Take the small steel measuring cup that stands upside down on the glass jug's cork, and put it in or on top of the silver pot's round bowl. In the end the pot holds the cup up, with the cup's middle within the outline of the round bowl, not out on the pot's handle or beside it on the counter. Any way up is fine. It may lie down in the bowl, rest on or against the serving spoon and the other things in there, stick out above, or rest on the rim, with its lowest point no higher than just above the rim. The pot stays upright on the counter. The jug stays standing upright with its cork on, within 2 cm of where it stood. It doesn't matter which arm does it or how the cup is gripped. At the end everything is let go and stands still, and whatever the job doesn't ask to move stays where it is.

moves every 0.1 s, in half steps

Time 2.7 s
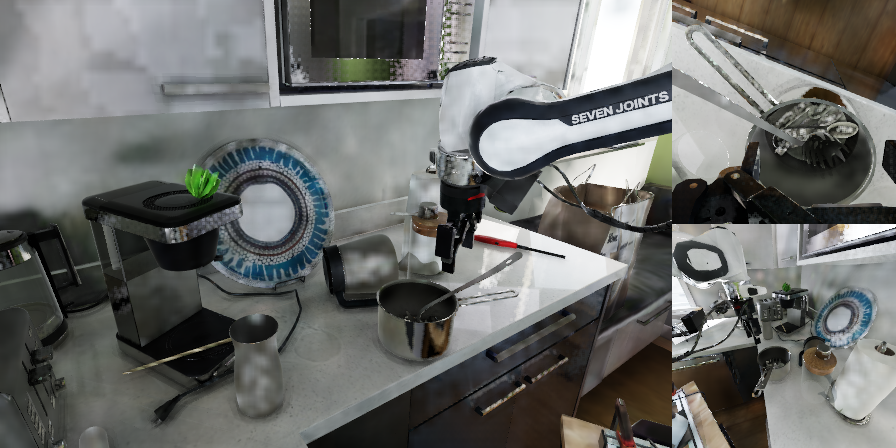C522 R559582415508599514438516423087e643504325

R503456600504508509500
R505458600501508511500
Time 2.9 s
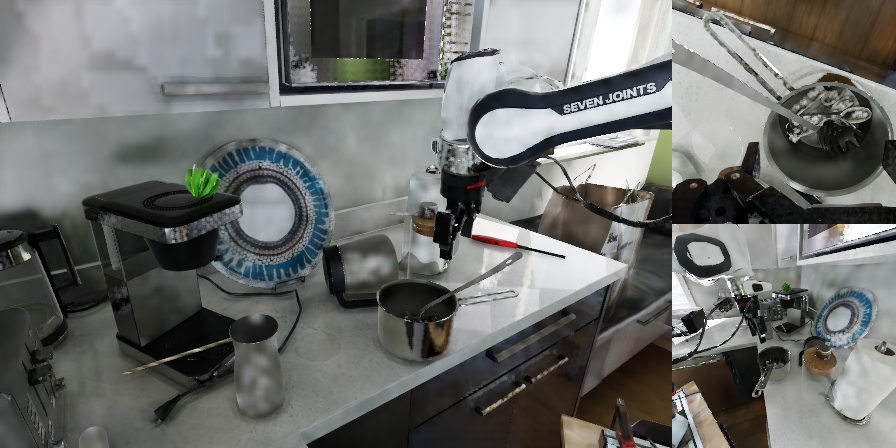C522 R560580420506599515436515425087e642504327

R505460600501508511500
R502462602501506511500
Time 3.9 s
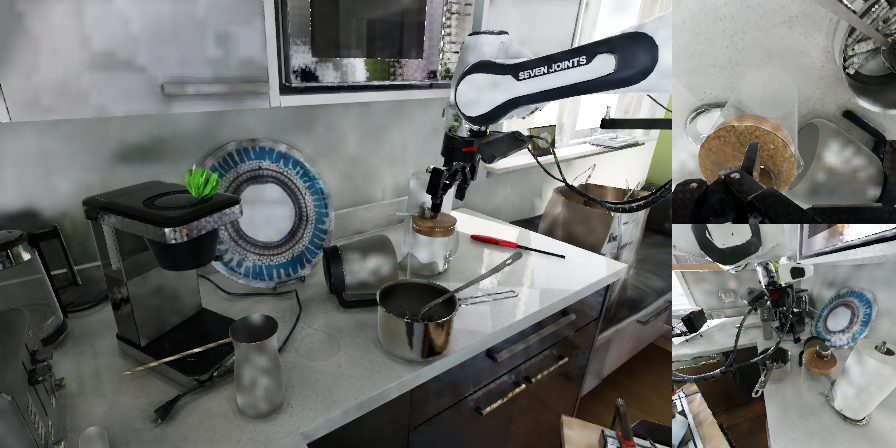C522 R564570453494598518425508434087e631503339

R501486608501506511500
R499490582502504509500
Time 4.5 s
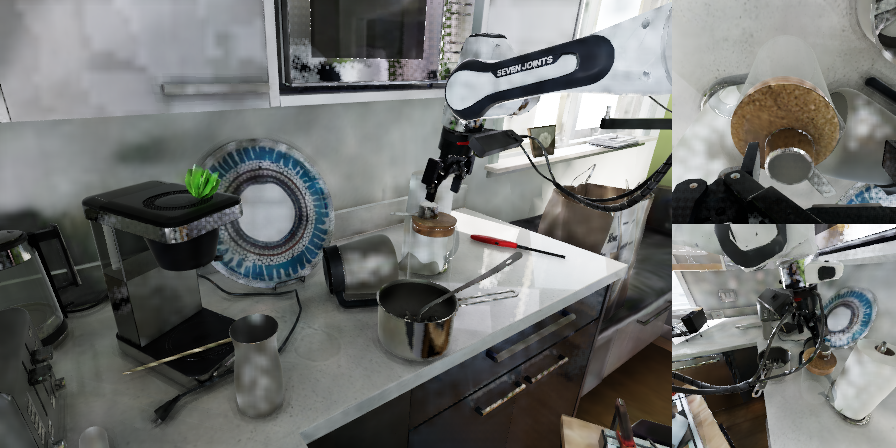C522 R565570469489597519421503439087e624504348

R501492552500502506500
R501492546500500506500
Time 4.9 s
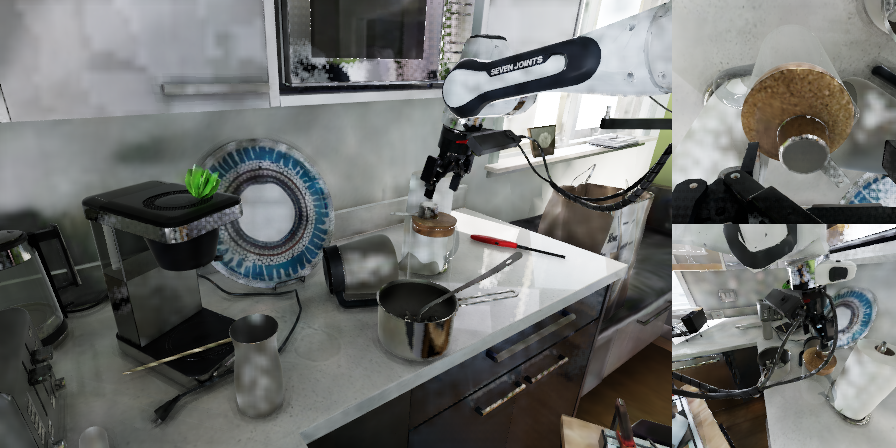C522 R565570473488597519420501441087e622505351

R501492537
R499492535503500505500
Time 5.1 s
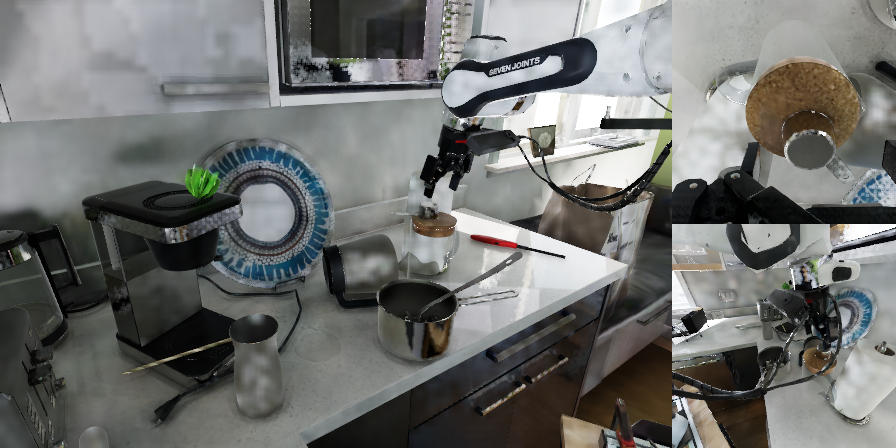C522 R565570475487597520419501441087e621505352

R500492533502500507500
R499492527
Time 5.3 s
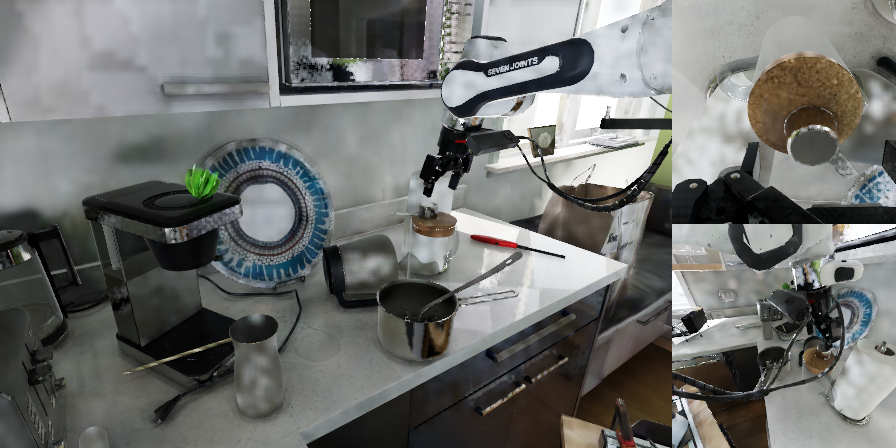C522 R565570477486597520418501442087e621506352

R500494523
R499492518
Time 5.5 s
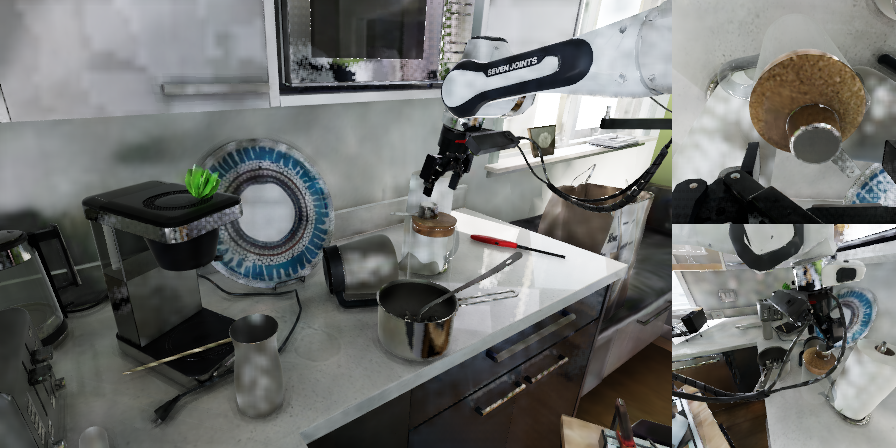C522 R565570477486597520418500442087e621506353

R498492516
R498492514
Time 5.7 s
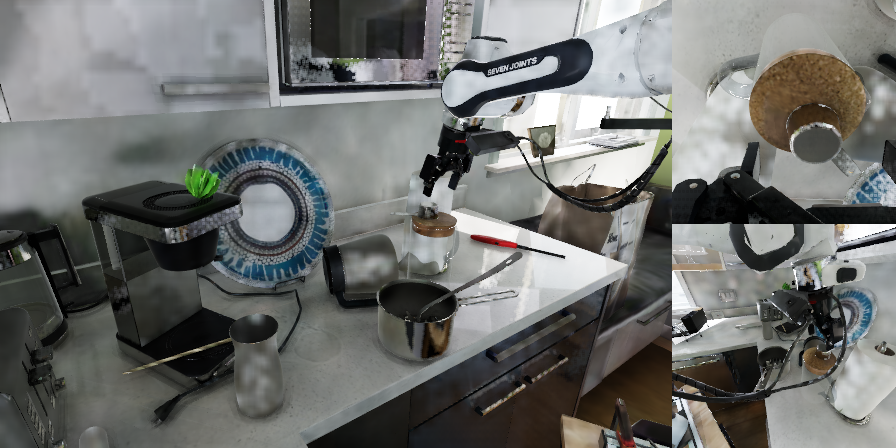C522 R565570477486597521418500442087e621506353

R500492515
R501494513
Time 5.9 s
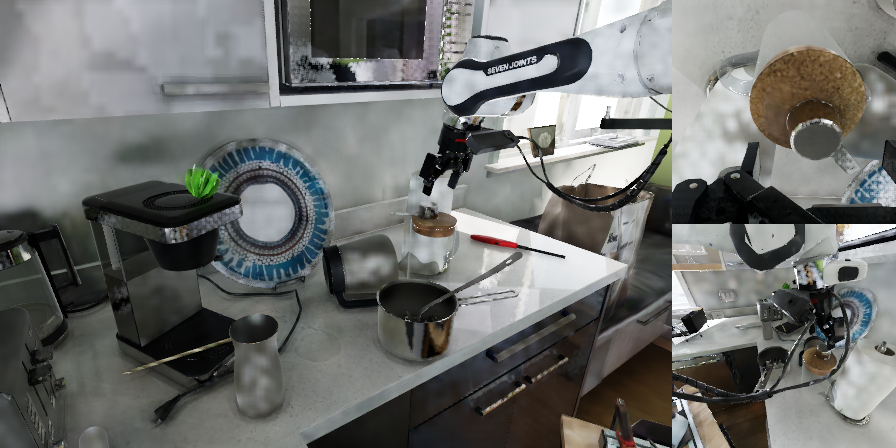C522 R565569478485597521419500442087e621506353

R501496511
R500498506
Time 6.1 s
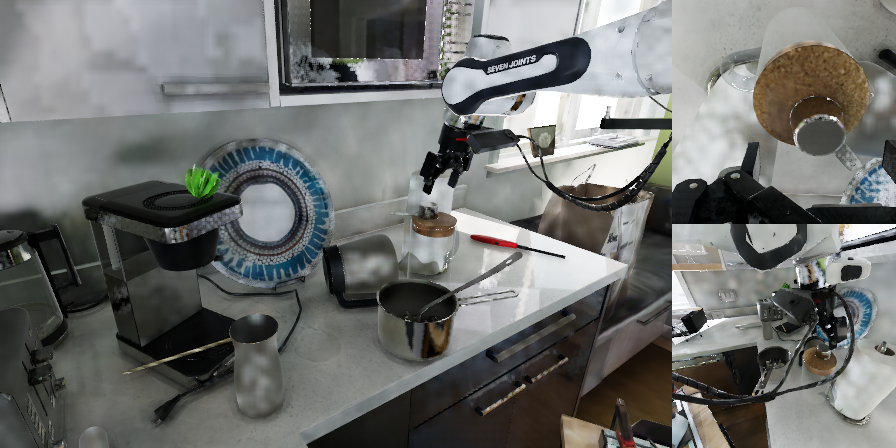C522 R565569479484596521419500441087e620506353

hold
hold
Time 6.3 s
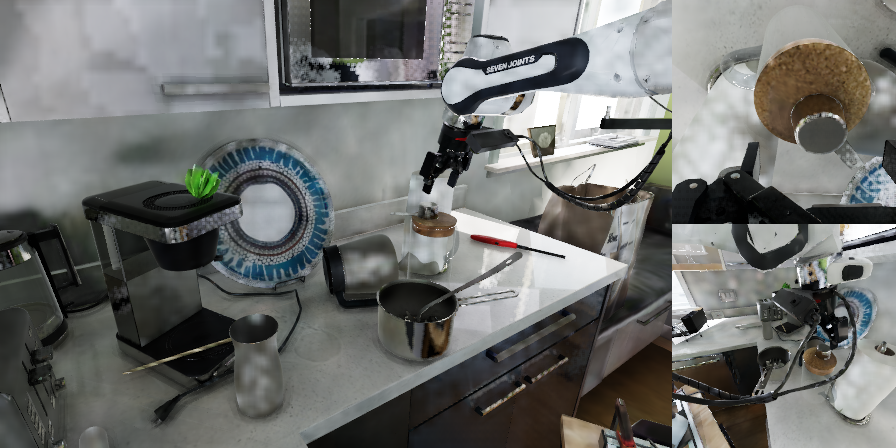C522 R565569480484596521419500441087e620506354

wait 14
R494516498
R487534503
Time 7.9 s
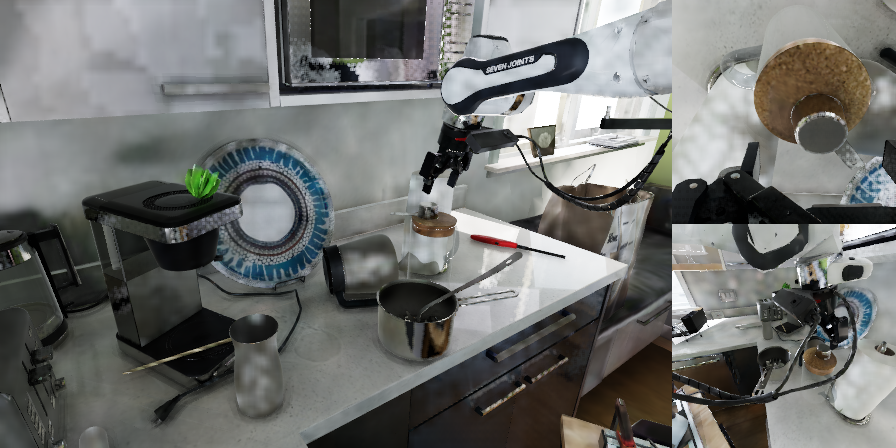C522 R565569480484597521419500441087e620506354

R482548506
R479556509
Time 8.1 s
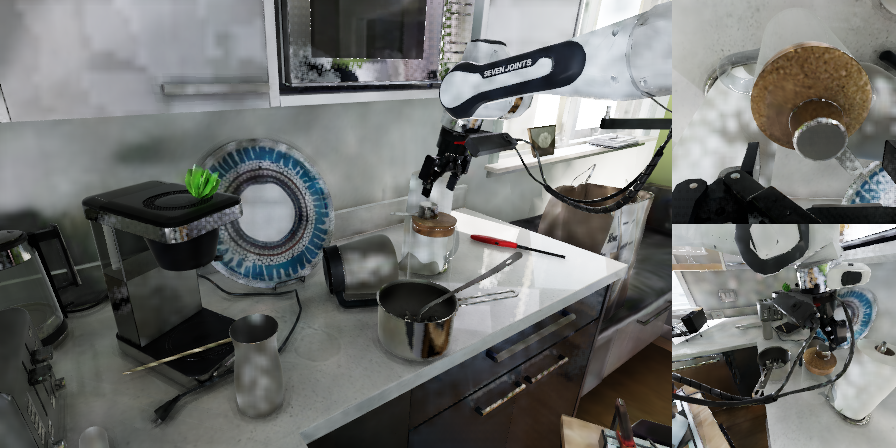C522 R564572479485597520419499441087e619506354

R478554513
R483540510
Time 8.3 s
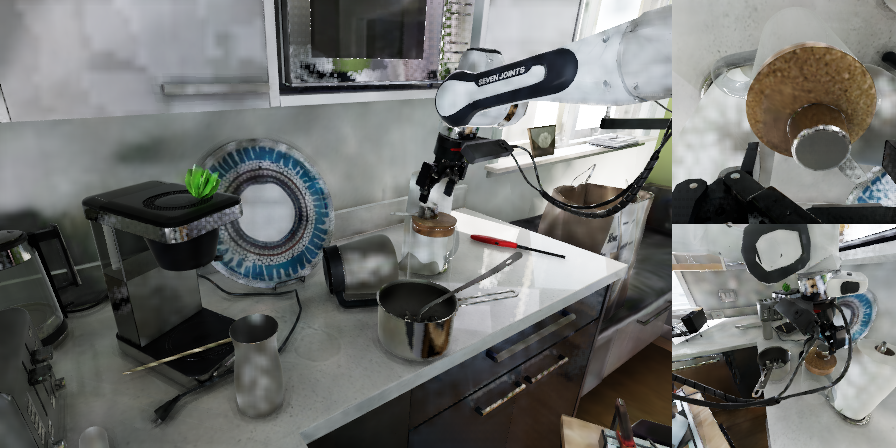C522 R564575480485597520419499441087e618507355

R485532511
R487526509
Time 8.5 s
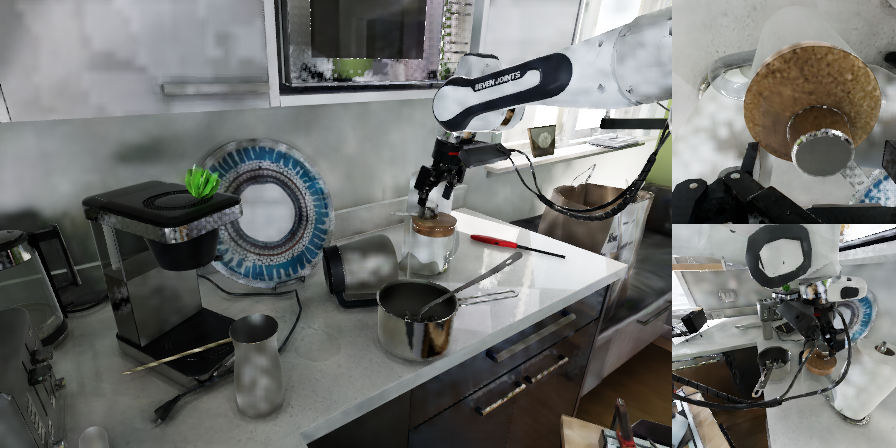C522 R563577481485597520419499442087e618507356

R488524507
R490526508
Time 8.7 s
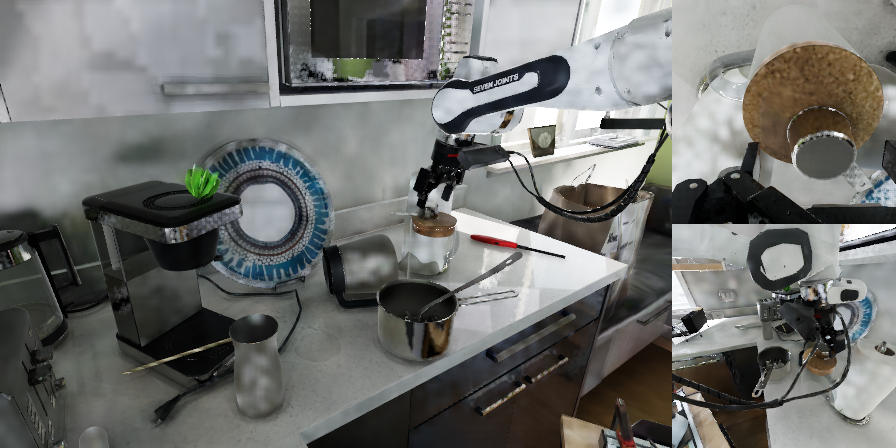C522 R563579481485597520419499442087e617507356

R490522506
R490524506
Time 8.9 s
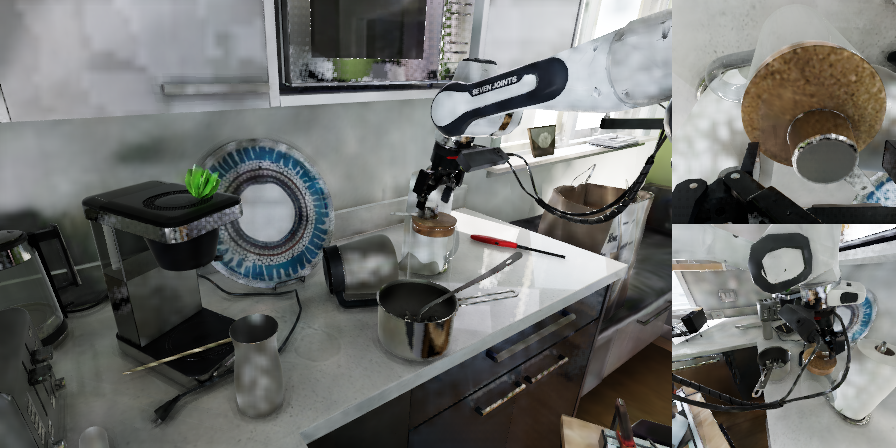C522 R563580481485597520419499442087e617507357

R490524508
R490520506
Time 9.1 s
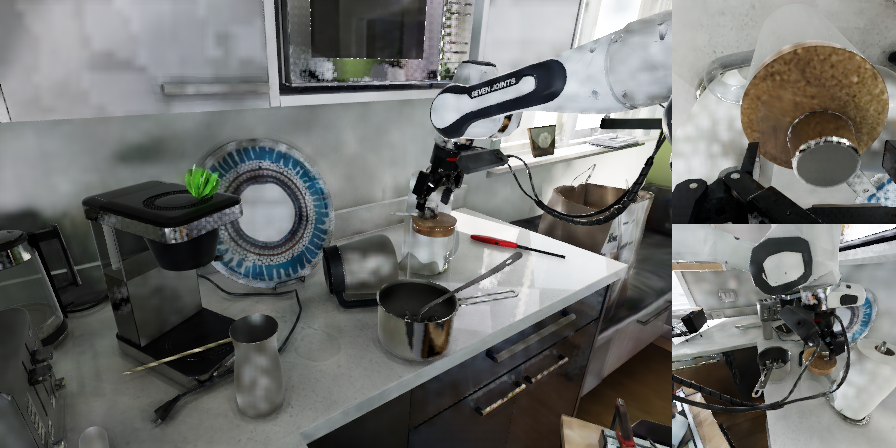C522 R562580481485597520419499442087e617508357

R490516506502498501460
R491512504502498501460
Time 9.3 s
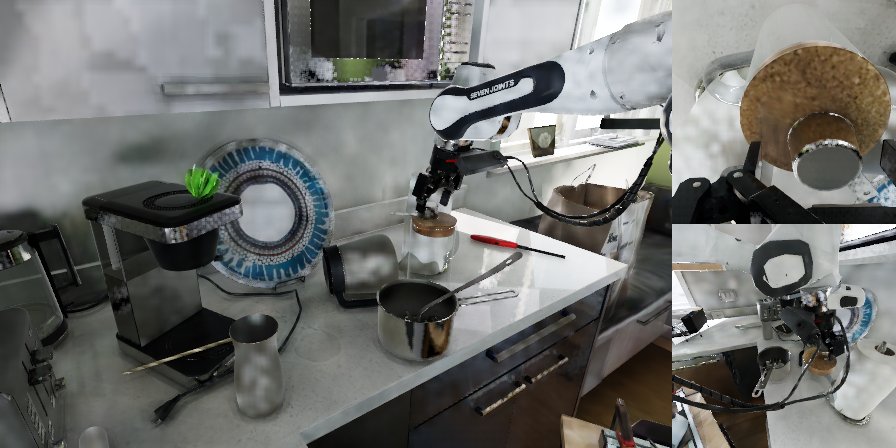C522 R562581481485597520419499442079e616508357

R491510504502498501460
R493508504504498501460
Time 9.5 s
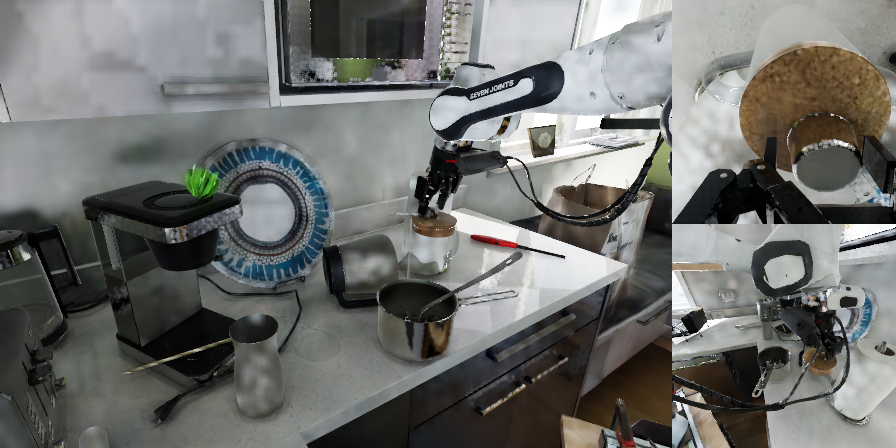C522 R562582481485597520419499442059e616508357

R493508504504498501460
R493508502502498501460
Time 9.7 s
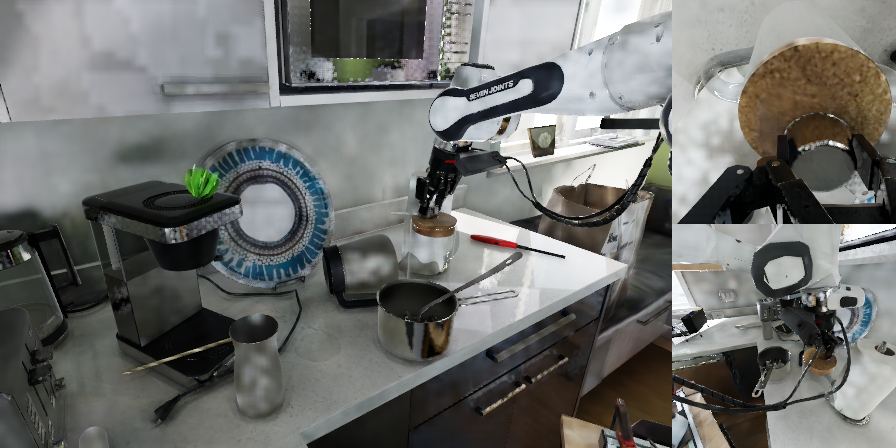C522 R562582482485597520419500441049e616508357

R496508501502500501460
R498508499500500500460
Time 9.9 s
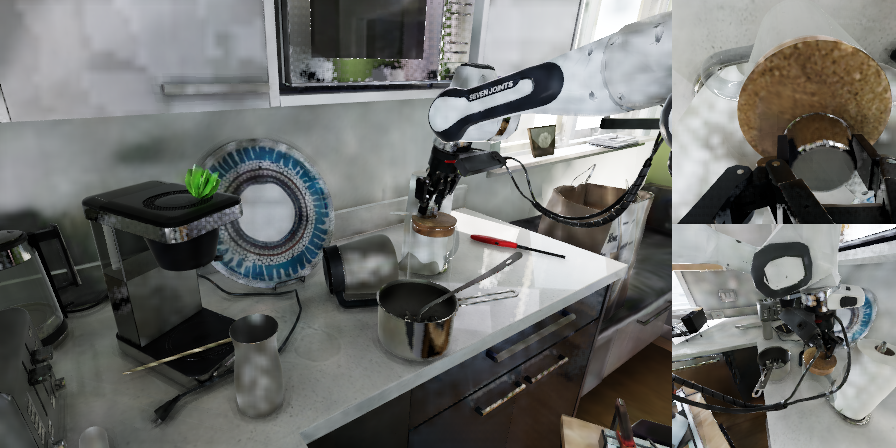C522 R561582482484597521419500441049e616508357

R498508499500500500460
R499508498
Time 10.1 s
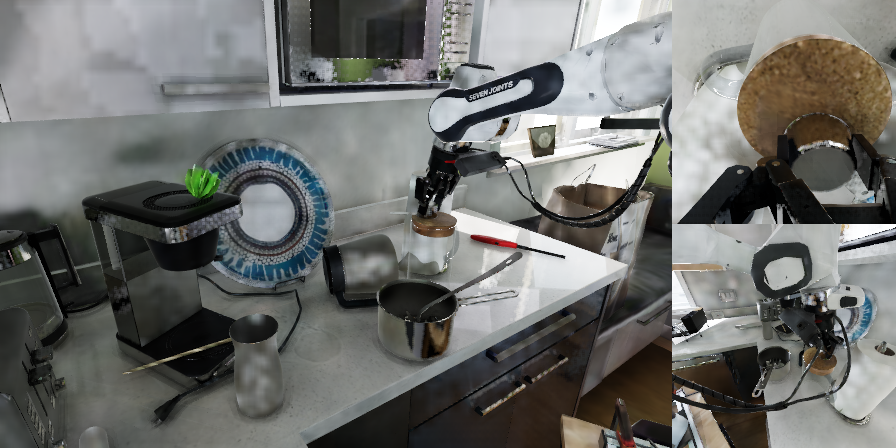C522 R561582482484597521419500441049e616508357

R499508498
R499508498
R501508498
R501508498
R501508498
R501508498
R501506498
R501506496
R501506496
R501506496
R501506496
R502492494498504499490
R504478493498506499490
R504462485498522499490
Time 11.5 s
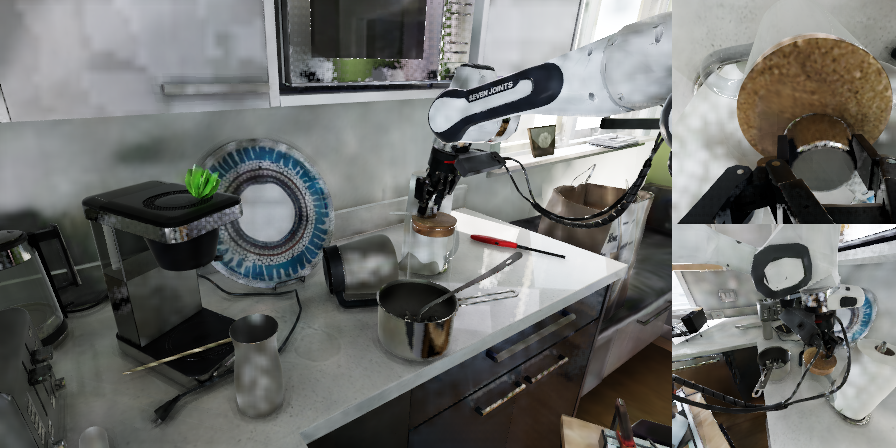C522 R561582482484596521419500442049e616508357

R504444476498538499490
R501434463499550498490
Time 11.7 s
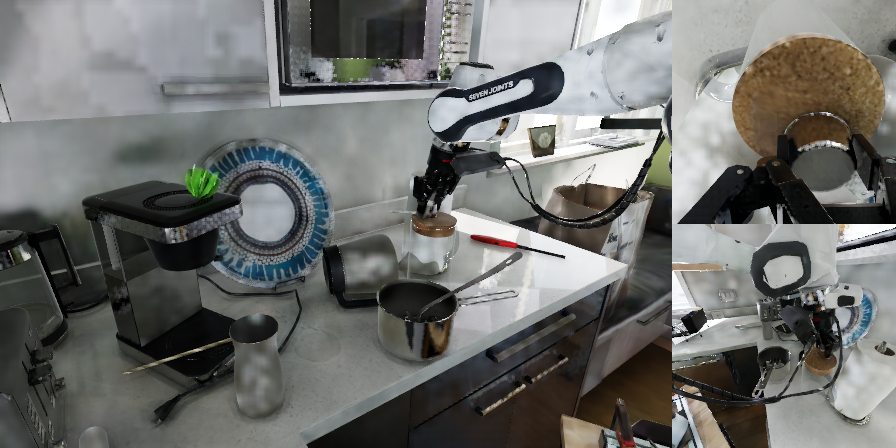C522 R561581482485596522415499447049e616508357

R498428452499554496490
R494434443499556498490
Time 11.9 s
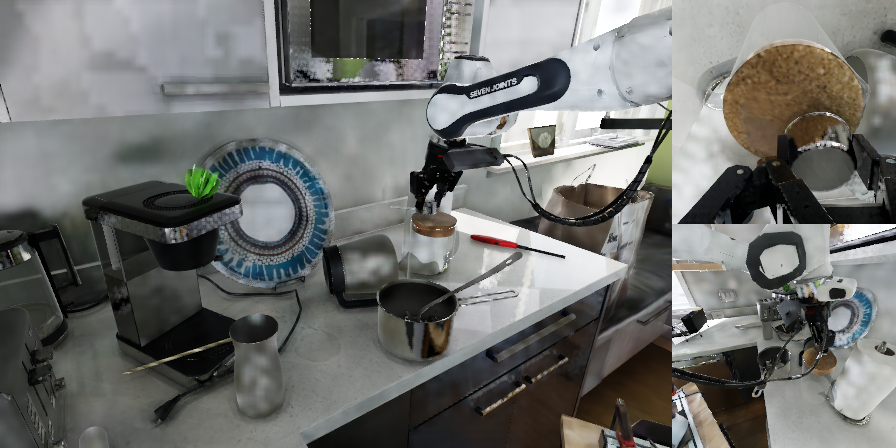C522 R559577479489597523408499460049e617507355

R494446436501558498490
R494462434501558498490
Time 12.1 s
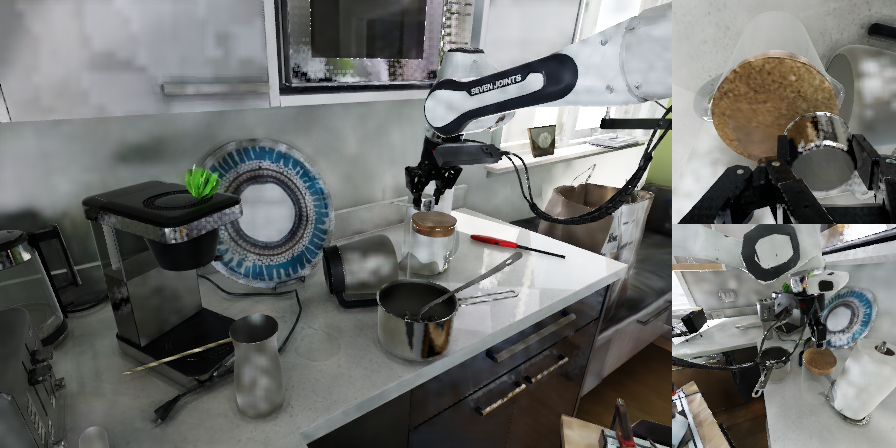C522 R557574475492597525404498473049e618506352

R497476431501558496490
R497484431499560496490
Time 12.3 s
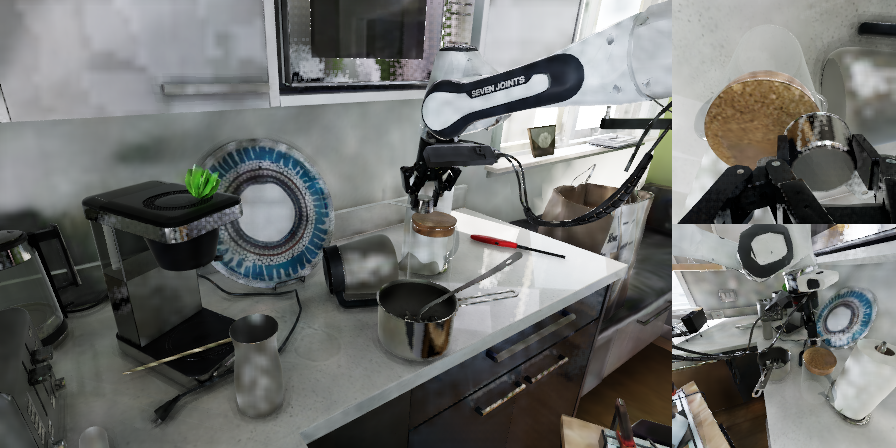C522 R555574470495597525401499486049e619505351

R497488431499560496490
R497488433501560496490
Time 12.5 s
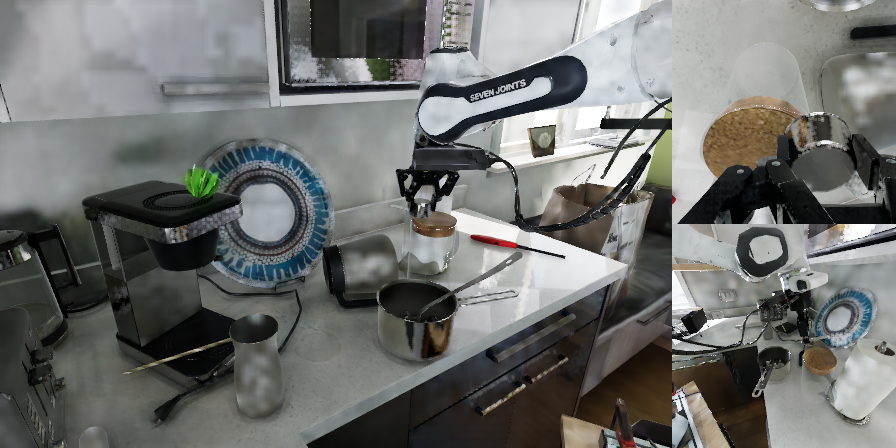C522 R553575467498597525400499496049e619505350

R496486435503560497490
R498486437503560497490
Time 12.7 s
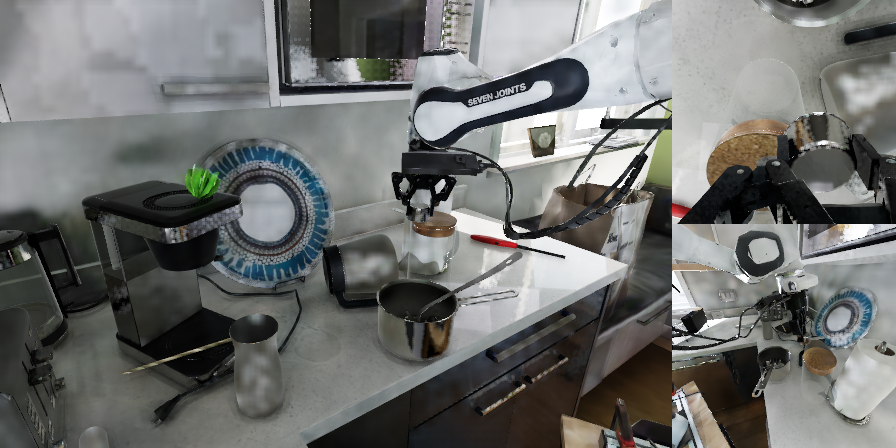C522 R550576461502597524401499513049e619505348

R498484437503560497490
R500486438503560497490
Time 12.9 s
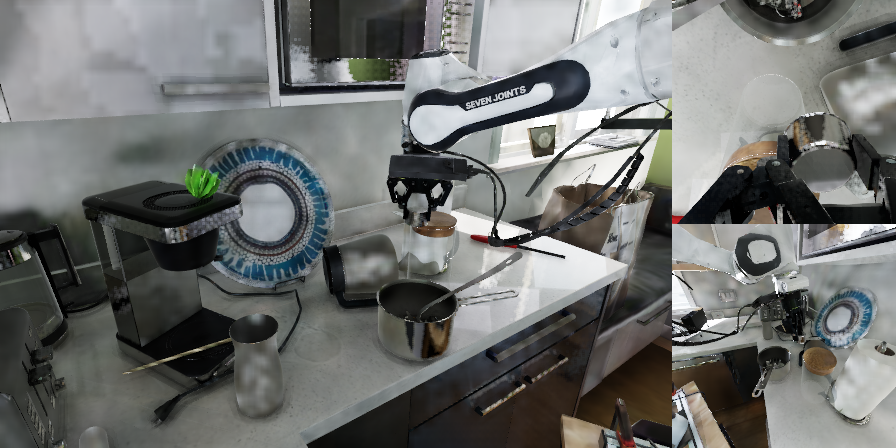C522 R549577458505597524403499523049e619505348

R499486440503560497490
R499490440503560497490
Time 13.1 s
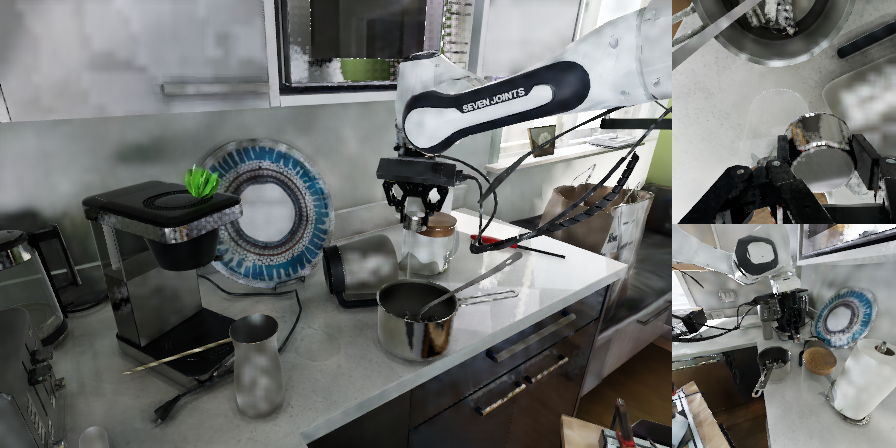C522 R546578453509597522408499539049e618505347

R501492442503560495490
R500494444503560495490
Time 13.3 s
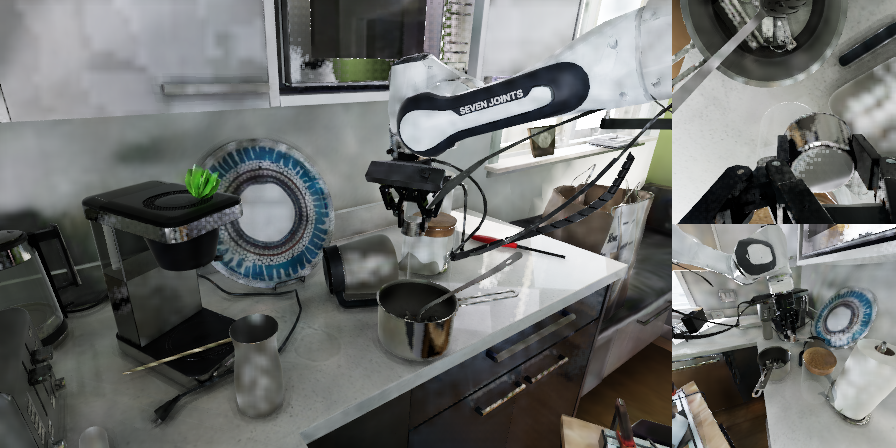C522 R545580448511597520414500552049e618505346

R500498446505560495490
R499502450505560495490
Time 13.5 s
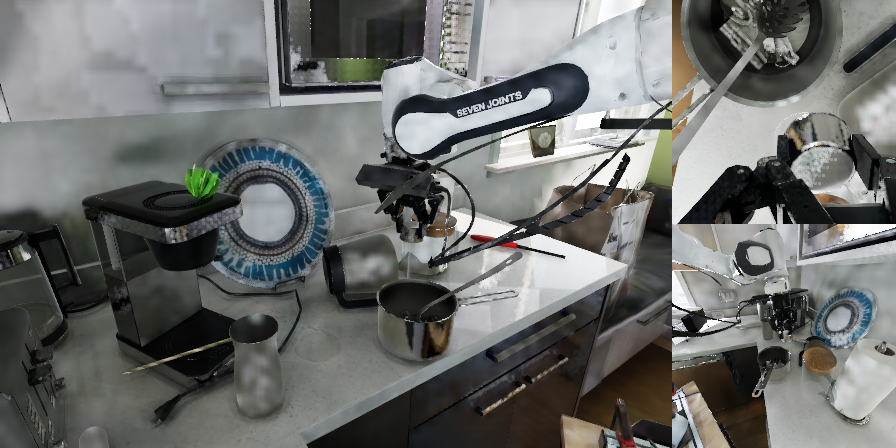C522 R543581444513597518420500560049e618505346

R499508454506560493490
R498512458504560493490
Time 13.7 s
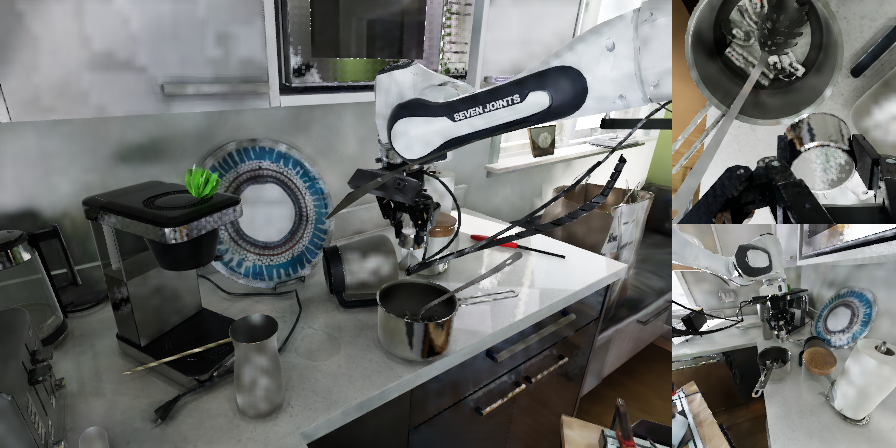C522 R542583440516597516429500570049e617505346

R498516460504562493490
R497520464504562493490
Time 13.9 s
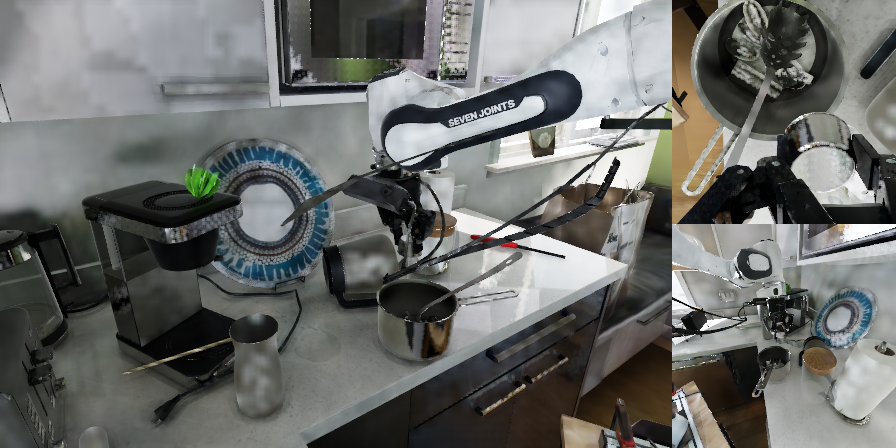C522 R541586436520597513442501581049e615505346

R497520464503560495490
R498508475503544497490
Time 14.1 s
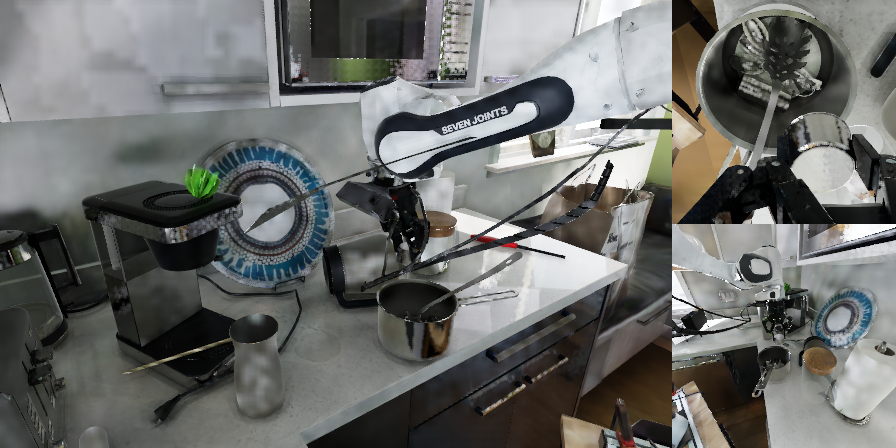C522 R540589434522597511453501588049e614506347

R500506475503540497490
R502502478501538496490
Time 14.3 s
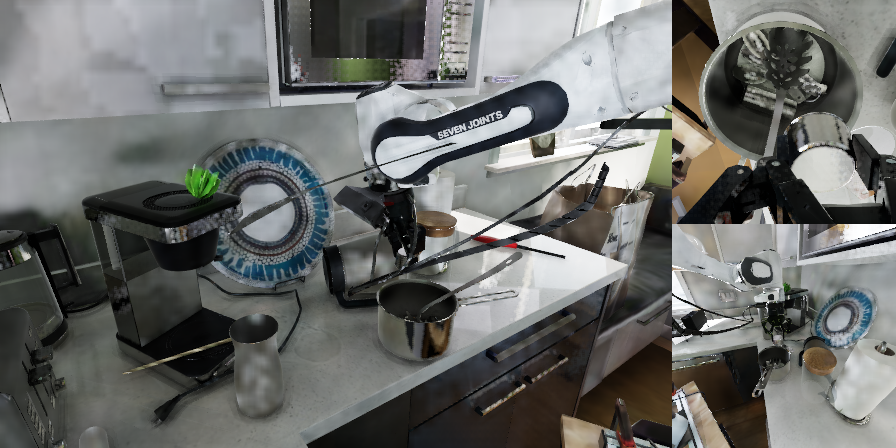C522 R539591432523597510460500592049e613506347

R502502476501538498490
R501500480501534498490
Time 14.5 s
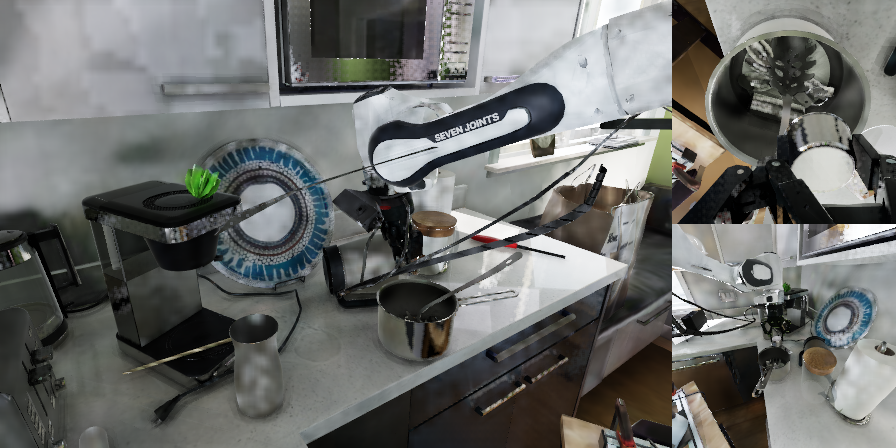C522 R539593431524597508467501594049e612506348

R503496482501530498490
R502494484501530496490
